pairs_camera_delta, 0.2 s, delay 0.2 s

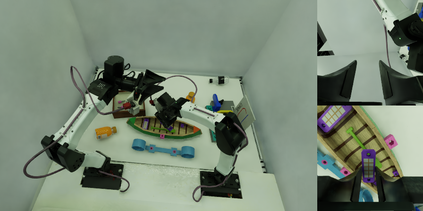R 44 107 962, -29 31 91, 70 -58 42, 28. L 9 -83 656, 97 23 -4, -10 55 83, 49. Camera 944, 2 -56 -83

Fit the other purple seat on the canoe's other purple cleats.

R: position x=+17 y=+16 z=+24 rotation rx=-1.1 ry=+9.9 rz=+14.5 grip=-28 | L: position x=+0 y=+0 z=+0 rotation rx=-0.1 ry=-0.1 rz=-0.1 grip=+1
